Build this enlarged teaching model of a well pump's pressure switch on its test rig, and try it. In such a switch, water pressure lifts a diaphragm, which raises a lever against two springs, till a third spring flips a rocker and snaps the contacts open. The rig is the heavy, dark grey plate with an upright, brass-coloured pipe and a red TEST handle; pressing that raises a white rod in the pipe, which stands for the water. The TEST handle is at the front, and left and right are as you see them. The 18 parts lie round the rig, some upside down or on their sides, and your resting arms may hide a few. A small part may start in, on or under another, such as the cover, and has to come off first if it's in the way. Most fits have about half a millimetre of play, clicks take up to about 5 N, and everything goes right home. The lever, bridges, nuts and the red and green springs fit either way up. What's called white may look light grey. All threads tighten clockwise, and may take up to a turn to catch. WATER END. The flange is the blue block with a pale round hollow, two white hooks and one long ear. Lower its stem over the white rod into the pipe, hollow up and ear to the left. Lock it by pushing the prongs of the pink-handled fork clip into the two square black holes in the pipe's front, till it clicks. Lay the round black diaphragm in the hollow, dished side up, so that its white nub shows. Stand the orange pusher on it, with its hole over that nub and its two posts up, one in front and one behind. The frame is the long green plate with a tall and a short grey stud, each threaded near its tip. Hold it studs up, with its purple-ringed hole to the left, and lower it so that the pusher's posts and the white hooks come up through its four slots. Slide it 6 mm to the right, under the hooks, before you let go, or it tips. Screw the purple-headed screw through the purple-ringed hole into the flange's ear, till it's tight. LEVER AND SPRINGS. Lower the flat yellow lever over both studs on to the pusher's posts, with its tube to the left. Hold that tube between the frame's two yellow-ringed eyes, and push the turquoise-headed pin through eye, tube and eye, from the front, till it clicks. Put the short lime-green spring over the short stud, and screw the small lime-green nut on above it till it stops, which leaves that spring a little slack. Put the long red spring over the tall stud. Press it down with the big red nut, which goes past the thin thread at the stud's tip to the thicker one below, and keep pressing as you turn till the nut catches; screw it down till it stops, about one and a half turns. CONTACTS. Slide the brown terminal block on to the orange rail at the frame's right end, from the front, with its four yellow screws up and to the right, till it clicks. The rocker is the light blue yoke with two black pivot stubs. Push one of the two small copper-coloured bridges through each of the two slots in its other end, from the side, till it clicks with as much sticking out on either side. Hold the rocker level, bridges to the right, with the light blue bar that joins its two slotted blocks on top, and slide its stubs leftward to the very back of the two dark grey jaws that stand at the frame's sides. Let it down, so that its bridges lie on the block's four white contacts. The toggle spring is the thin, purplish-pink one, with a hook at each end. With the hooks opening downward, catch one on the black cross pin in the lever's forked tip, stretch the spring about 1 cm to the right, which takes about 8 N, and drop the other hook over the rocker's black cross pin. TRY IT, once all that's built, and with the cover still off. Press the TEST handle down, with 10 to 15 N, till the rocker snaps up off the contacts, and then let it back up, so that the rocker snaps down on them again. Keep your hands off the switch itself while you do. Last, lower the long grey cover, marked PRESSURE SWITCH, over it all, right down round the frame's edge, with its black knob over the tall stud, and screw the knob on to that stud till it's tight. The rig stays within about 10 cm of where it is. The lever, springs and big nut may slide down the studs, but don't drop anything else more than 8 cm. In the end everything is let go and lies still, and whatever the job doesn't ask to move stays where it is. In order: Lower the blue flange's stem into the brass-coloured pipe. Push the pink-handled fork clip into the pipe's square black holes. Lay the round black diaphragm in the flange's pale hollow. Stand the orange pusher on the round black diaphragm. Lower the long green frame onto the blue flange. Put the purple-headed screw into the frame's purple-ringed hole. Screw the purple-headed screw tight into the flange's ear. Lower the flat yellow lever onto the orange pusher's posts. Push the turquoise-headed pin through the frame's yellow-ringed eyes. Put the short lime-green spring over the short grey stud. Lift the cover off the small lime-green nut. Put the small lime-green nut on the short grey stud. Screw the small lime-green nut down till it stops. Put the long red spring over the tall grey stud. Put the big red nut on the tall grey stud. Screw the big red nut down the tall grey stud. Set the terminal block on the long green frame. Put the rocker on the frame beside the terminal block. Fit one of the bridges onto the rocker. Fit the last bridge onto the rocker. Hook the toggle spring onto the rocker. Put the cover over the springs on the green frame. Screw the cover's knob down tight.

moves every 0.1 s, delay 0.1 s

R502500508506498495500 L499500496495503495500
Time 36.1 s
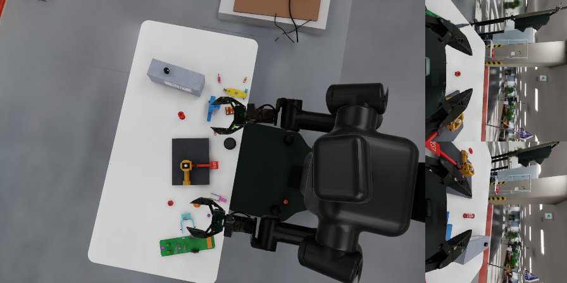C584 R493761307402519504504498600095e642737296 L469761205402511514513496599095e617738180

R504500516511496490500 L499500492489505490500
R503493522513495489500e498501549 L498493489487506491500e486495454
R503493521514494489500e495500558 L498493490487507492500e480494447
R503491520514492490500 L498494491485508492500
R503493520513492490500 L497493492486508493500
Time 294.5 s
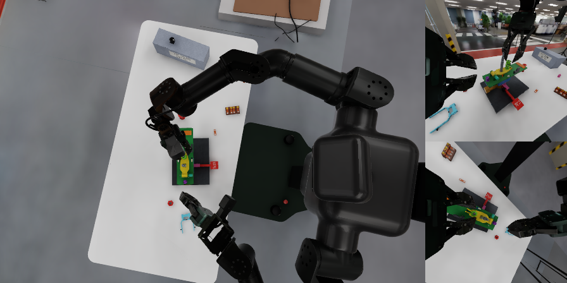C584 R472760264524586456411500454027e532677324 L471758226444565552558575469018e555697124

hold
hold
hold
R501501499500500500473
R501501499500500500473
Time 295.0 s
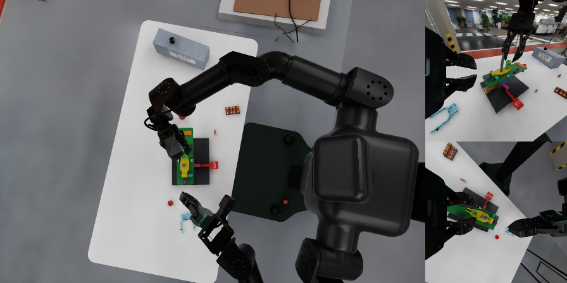C584 R472760264524587456412500453023e532678323 L471758226444565552558575469018e555697124

R501500500500500500482
R501500500500500500482
R501501500500500500482
R500501500500507500490
R500500500500515500490
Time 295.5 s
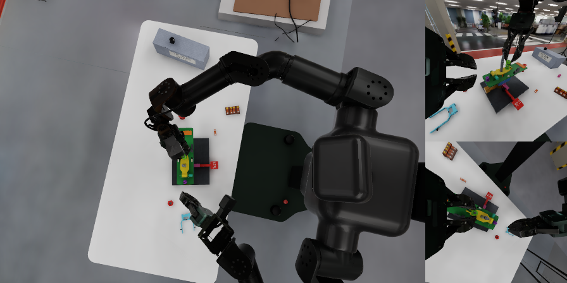C584 R472760264523587456412500453019e532678323 L471758226444565552558575469018e555697124

R502501500500517500490
R503501500500516500490
R503501500500516500490
R502501500500517500490
R502501499501517500490
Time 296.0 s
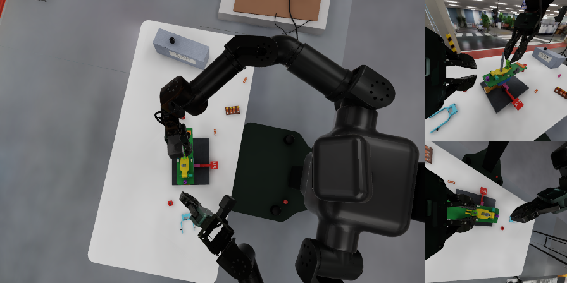C584 R471760264507586450401500486019e536671334 L471758226444565552558575469018e555697124

R502501499501516500490
R502500499500516500490
R502501500500517500490
R502501499500517500490
R502501499500516500490
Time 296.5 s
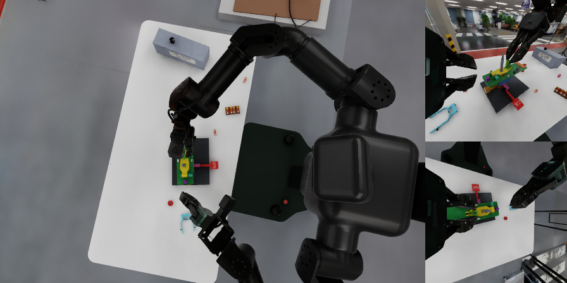C584 R471760264491587451402500518019e539669340 L471758226444565552558575469018e555697124

R502501499500516500490
R502501499500517500490
R502500499499517500490
R502500499499517500490
R502501499500509499490
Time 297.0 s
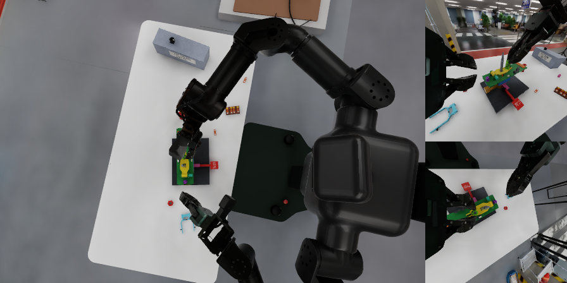C584 R471761264477587456411500546019e541670343 L471758226444565552558575469018e555697124

R502501499
hold
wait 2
R501500499500500500514
R501500499500500500509
R501500500500500500507
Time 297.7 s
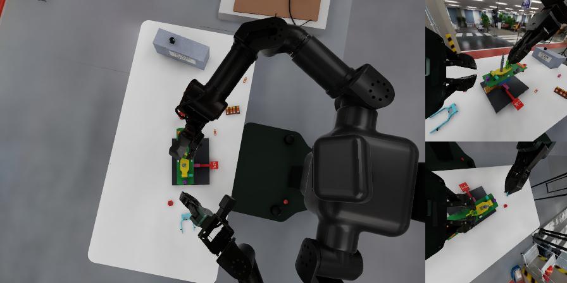C584 R472761264474587458415500553020e541671343 L471758226444565552558575469018e555697124

hold
hold
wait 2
R499499501500492500500
R500499500500485500500
R498500502500484500500
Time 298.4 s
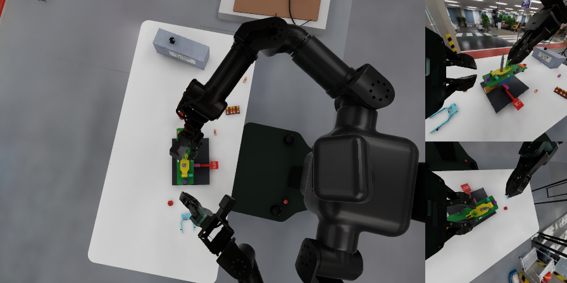C584 R472760263478586455411501545027e541670343 L471758226444565552558575469018e555697124

R499501501500483500500
R498502502501483501500
R499502502501483500500
R499502502501484500500
R497502502501484500500
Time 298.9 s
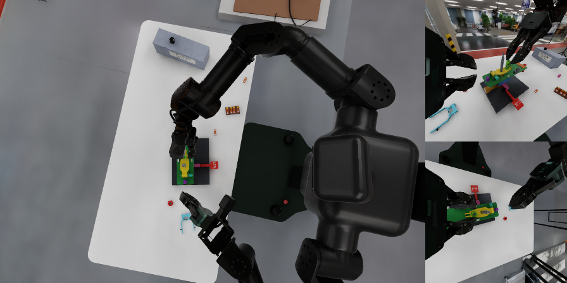C584 R473760263493586450401501514027e540669340 L471758226444565552558575469018e555697124

R498502502500483500500
R498502502500483500500
R499503503501484500500
R498503501501484500500
R498503501500483500500
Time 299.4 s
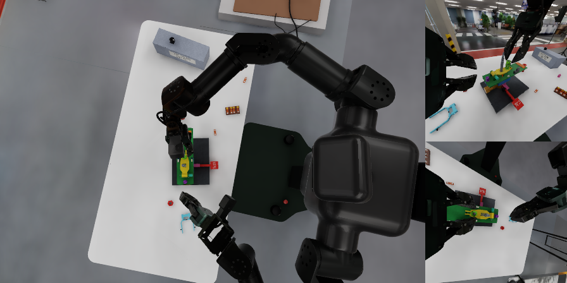C584 R472760263510586451402501482027e536672334 L471758226444565552558575469018e555697124

R498503501500483500500
R498503502501484500500
R497502501500484501500
R497501500500491501500
R497502500
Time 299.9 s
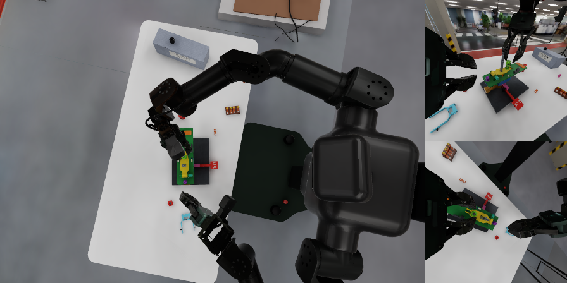C584 R472760264524587456412500453027e532678324 L471758226444565552558575469018e555697124

hold
hold
hold
hold
R501500500500500500473
R500500500500500500473
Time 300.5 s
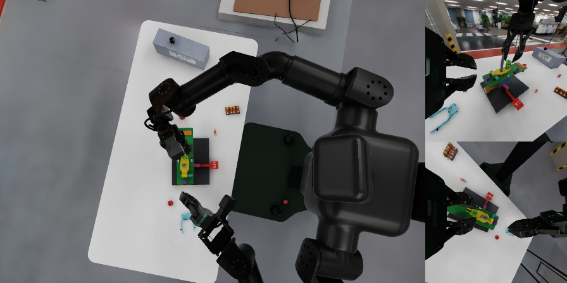C584 R472761264524587456412500453023e532678323 L471758226444565552558575469018e555697124

R500500500500500500482
R500500500500500500482
R500500500500500500482
R500500500500508500490
R500500500500515500490
R502500501500516500490
R503500501500517500490
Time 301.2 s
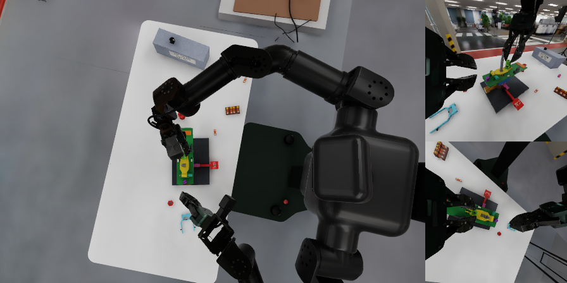C584 R471761263517587453406500467019e534675328 L471758226444565552558575469018e555697124

R503500501500517500490
R503500500500516499490
R502500500500516499490
R502500500500517500490
R502500500500517500490
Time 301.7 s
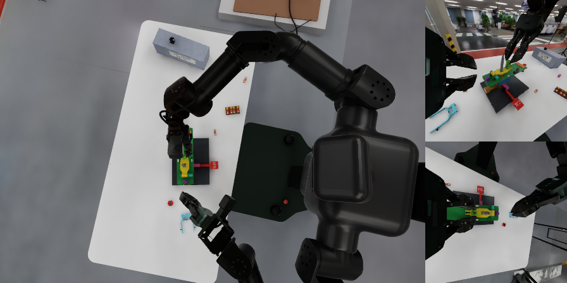C584 R471761263503587450400501495019e537670336 L471758226444565552558575469018e555697124

R502500500500517500490
R502500500500517500490
R502500500500516500490
R502500500500516500490
R502500499500517500490
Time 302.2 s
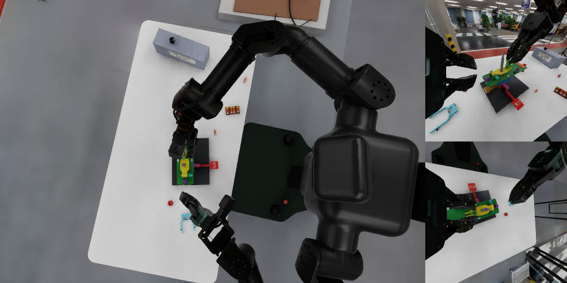C584 R471761264485587452405500531019e540669342 L471758226444565552558575469018e555697124

R502500499500517499490
R502500499499517499490
R502500500499509500490
R502500500
hold
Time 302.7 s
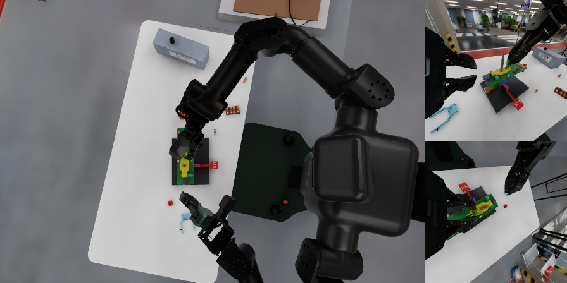C584 R472761263474586457415500553019e542671344 L471758226444565552558575469018e555697124

hold
hold
R501500500500500500514
R501500500500500500509
R500500500500500500507
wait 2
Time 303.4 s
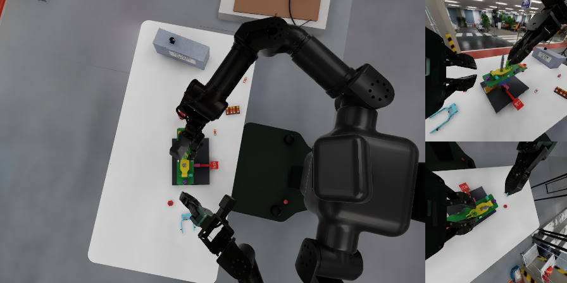C584 R472761263474586457415500553027e542671344 L471758226444565552558575469018e555697124

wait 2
R500500500500493500500
R500499500500485500500
R499500502501483500500
R499501502501483500500
R499502503501483500500
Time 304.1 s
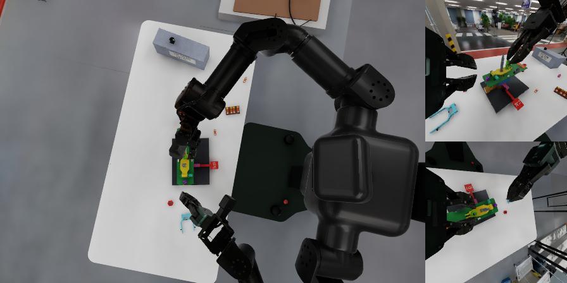C584 R472760263482586452407501537027e541670343 L471758226444565552558575469018e555697124

R499502503501484500500
R499502502501484501500
R498502502501483501500
R498502502501483500500
R498503502501484500500
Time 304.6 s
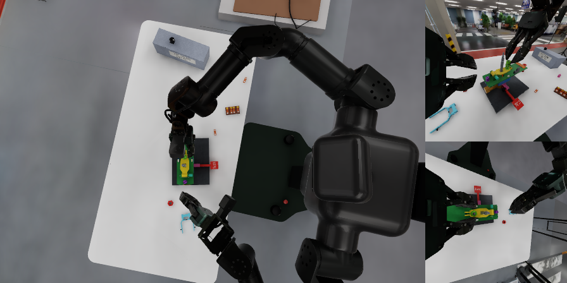C584 R472760263498586449400500505027e539670339 L471758226444565552558575469018e555697124

R499503502501484500500
R499503502501483500500
R498503502501483500500
R498503502501484500500
R498503502501484500500
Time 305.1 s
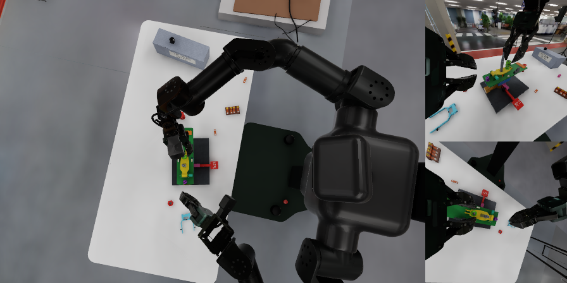C584 R472760263514586452404501472027e535673332 L471758226444565552558575469018e555697124

R498503501500483500500
R497502500500491500500
R497502500
hold
hold
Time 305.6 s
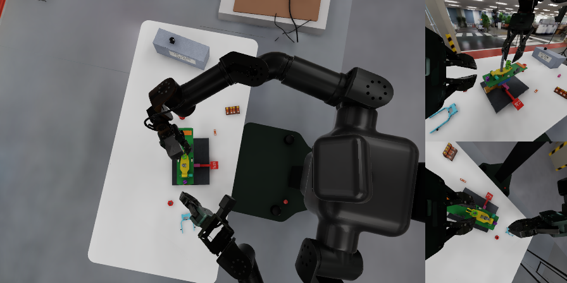C584 R472761264524586456412501453027e532679322 L471758226444565552558575469018e555697124

hold
R500500499500500501473
R500500499500500501473
R500500501500500500482
R500500501500500500483
R500500500500500500483
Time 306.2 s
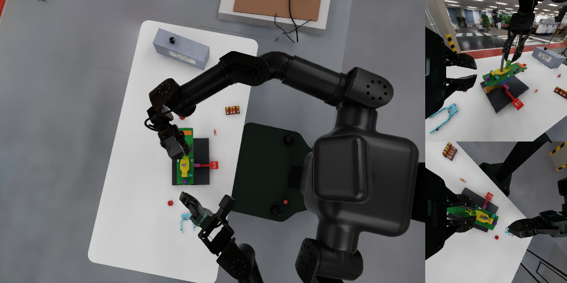C584 R472761264524586456412501453018e532679323 L471758226444565552558575469018e555697124

hold
R500500500500507500490
R500500500500515500490
R502500501500517500490
R502500501501517500490
R502500501501516500490
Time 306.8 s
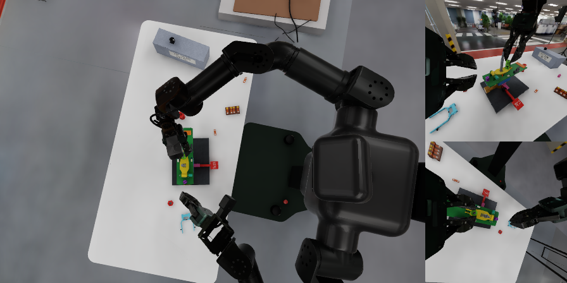C584 R471760263515586452405500470019e534675330 L471758226444565552558575469018e555697124

R502500501500516500490
R502500501500517500490
R502500500500517500490
R502500500500517500490
R502500500500517500490
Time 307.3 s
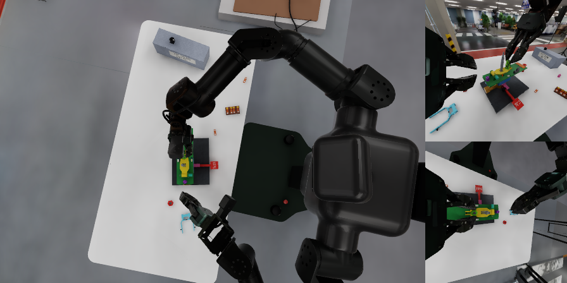C584 R471761263499587450400500502019e538670338 L471758226444565552558575469018e555697124

R502500500500516500490
R502500500500516500490
R502500500500517500490
R500500500500500500490
R500500500500500500490
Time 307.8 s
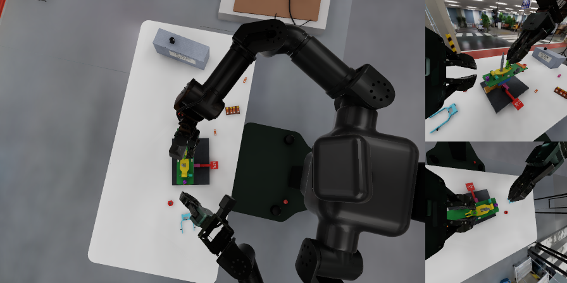C584 R472761263483587453406500534019e541670342 L471758226444565552558575469018e555697124

R498501501500506500490
hold
hold
hold
R500500501500500500514
R500500501500500500507
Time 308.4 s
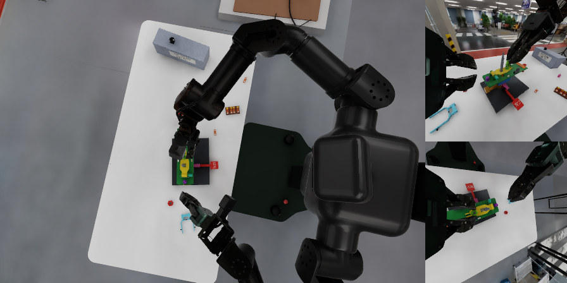C584 R472761263483587453406500534019e541670342 L471758226444565552558575469018e555697124

R500500500500500500505
hold
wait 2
R502486509
R505473518
R499475529
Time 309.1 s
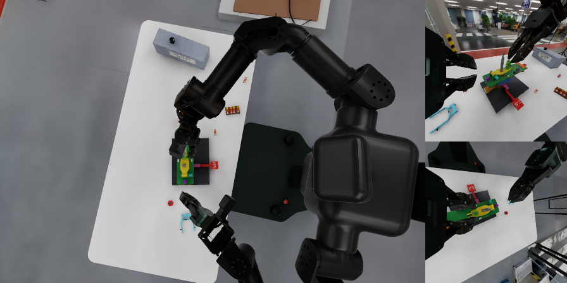C584 R473757266484587453406501534025e542669344 L471758226444565552558575469018e555697124

R497486532
R496494534
R496498535501502500500
R496500537
R496502537
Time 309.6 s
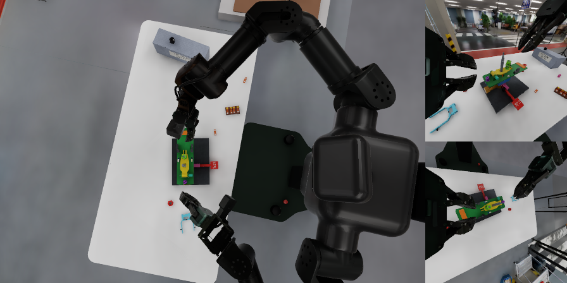C584 R471751280483587453406500534025e548665351 L471758226444565552558575469018e555697124

R496506536
R496510536
R497512535
R497516533
R497519532
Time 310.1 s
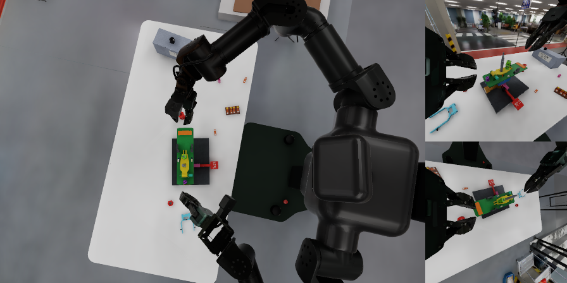C584 R468755299482587453406499534025e553667357 L471758226444565552558575469018e555697124

R499521531500502499500
R499526527
R499530524
R500529521
R500518512
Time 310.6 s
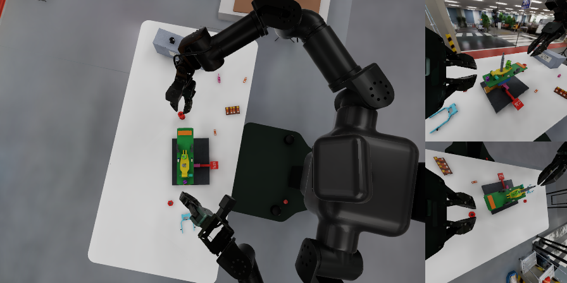C584 R467766312482586453407500536025e554673358 L471758226444565552558575469018e555697124

R500516506
R500517504
R502518506
R501514505
R500511503
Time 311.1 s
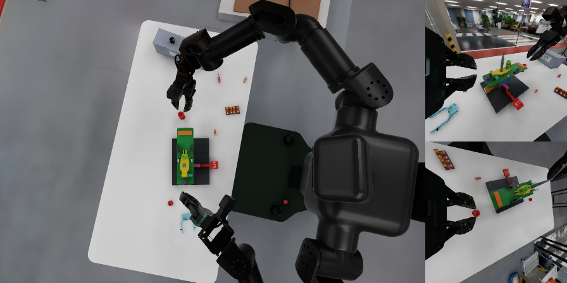C584 R466774316482586453407500536025e553678357 L471758226444565552558575469018e555697124

R500510502
R500509503
R501509503
R501508503
R501508502
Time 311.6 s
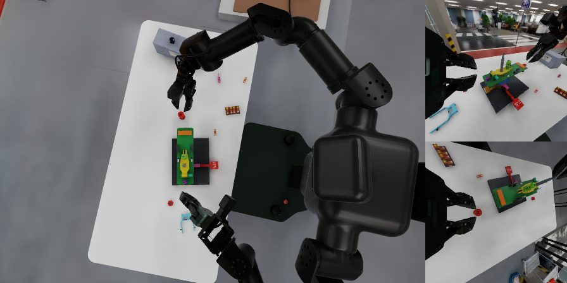C584 R466778317482586453407500536025e553680356 L471758226444565552558575469018e555697124

R501505501
R501502500
hold
hold
R499507497500501500517
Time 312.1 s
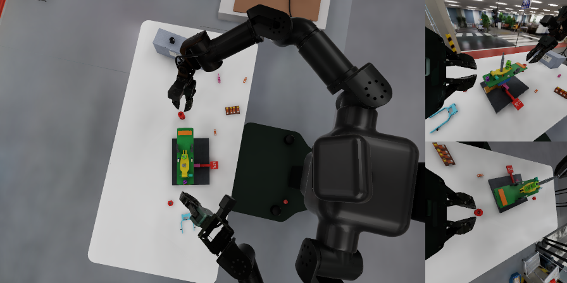C584 R466780317482587453407500536025e552681355 L471758226444565552558575469018e555697124

R498512494500501500517
R499512493500501499513
R498509494500500500505
R498506496
R499505496
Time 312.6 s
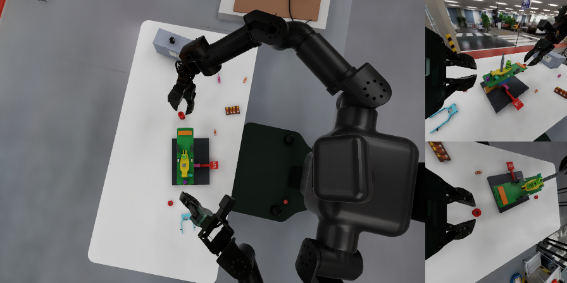C584 R466784315482587454407500537041e551683354 L471758226444565552558575469018e555697124

R498505496
R498506496
R498506496
R498504497
R499501498
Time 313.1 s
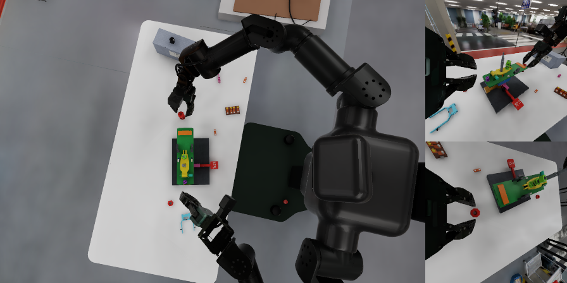C584 R465788313482587454407500537041e550685352 L471758226444565552558575469018e555697124

hold
hold
hold
R499499500499501500460
R500499500499501500460
R500500501500500500469
